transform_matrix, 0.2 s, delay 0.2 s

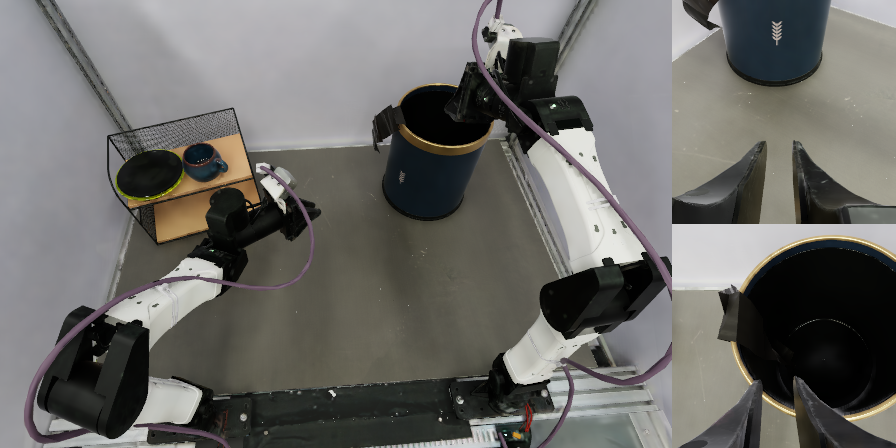R 482 -238 373, 88 20 -42, 13 -97 -20, 23. L 357 57 229, 52 -85 -8, -85 -53 3, 20. Camera -98 39 858, 55 -4 -84, -7 -100 0
right matrix: 0.449 0.129 0.884 0.482 -0.122 -0.971 0.204 -0.238 0.885 -0.200 -0.420 0.373; gripper: 0.023
left matrix: 0.072 -0.848 0.525 0.357 -0.052 -0.529 -0.847 0.057 0.996 0.034 -0.082 0.229; gripper: 0.020

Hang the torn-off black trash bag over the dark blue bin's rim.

right matrix: 0.462 0.125 0.878 0.483 -0.121 -0.972 0.202 -0.238 0.878 -0.200 -0.434 0.369; gripper: 0.024
left matrix: 0.073 -0.848 0.525 0.357 -0.052 -0.528 -0.847 0.057 0.996 0.035 -0.083 0.229
